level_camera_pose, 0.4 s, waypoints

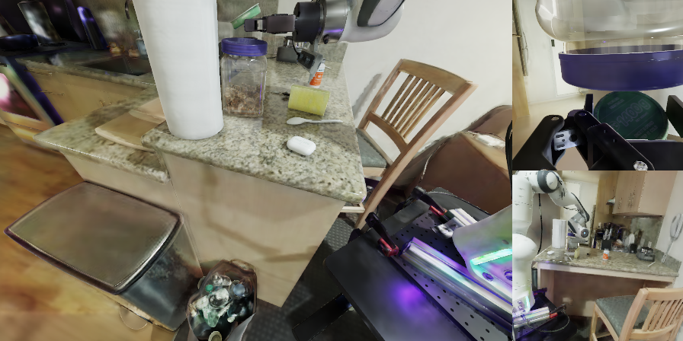R -20 34 549, -99 9 -6, 6 -7 -100, 70. Camera 238, 4 66 75, 100 -6 0
R495509387401509494506493400070

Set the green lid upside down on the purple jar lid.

R493511390400507494506500400030
